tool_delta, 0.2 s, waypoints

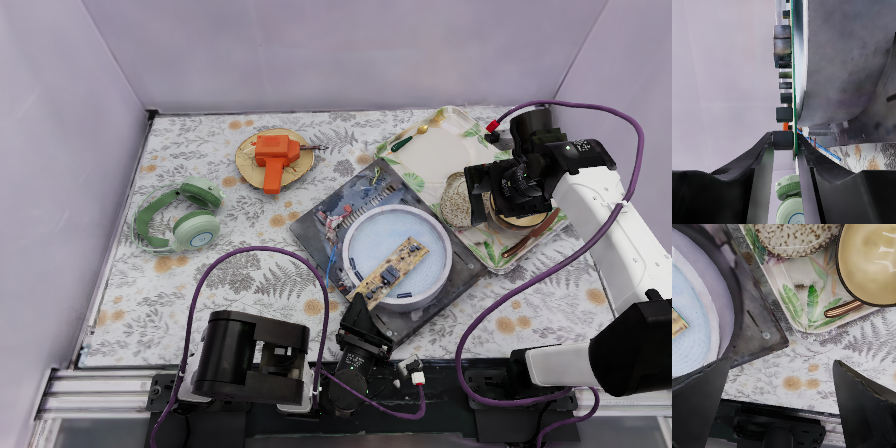R 290 667 417, -6 91 41, 99 0 16, 84. L 30 752 273, 41 4 91, 3 100 -6, 17. Camera 847, -2 86 51, 100 2 0

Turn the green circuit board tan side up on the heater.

R500500500499500500501 L500500500500500500483
